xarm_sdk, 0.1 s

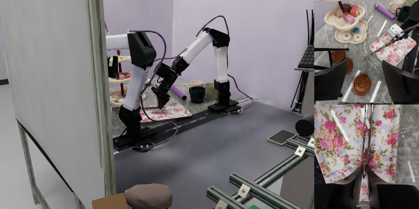R 175 25 48, 27 48 -84, 90 -43 4, 14. L 250 270 247, 44 -83 -34, -88 -47 0, 85. Camera -881 879 583, 73 -58 -36, -62 -78 0
right.set_servo_cartesian([174.7, 25.2, 47.7, 177.1, -33.1, 66.0])
right.set_gripper_position(138)
left.set_servo_cartesian([249.5, 270.0, 246.7, 180.0, -69.8, -61.9])
left.set_gripper_position(831)

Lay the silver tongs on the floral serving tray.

right.set_servo_cartesian([164.7, 29.4, 37.4, 179.5, -33.4, 66.6])
right.set_gripper_position(115)
left.set_servo_cartesian([249.7, 270.0, 246.9, 180.1, -69.9, -62.1])
left.set_gripper_position(841)
